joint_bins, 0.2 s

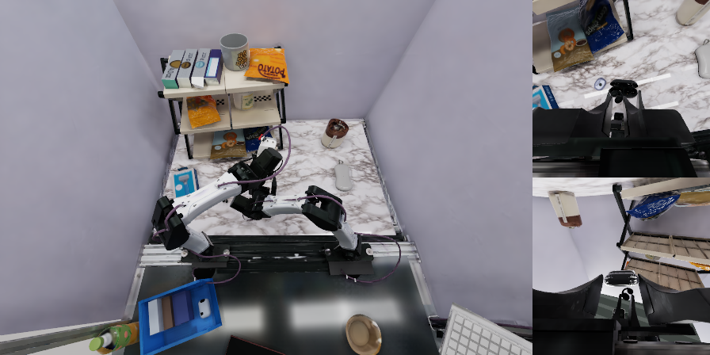R joints 71 123 81 -25 78 -114, 305 45 163, 95 -25 -20, 26 97 -1, 69. L joints -52 85 75 -36 -33 -26, 300 53 227, 79 -13 -60, -20 -98 -5, 17. Camera -166 47 964, 49 0 -87, -1 -100 0

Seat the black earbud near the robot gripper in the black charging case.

128 127 127 129 128 127 67 128 129 128 128 128 128 30
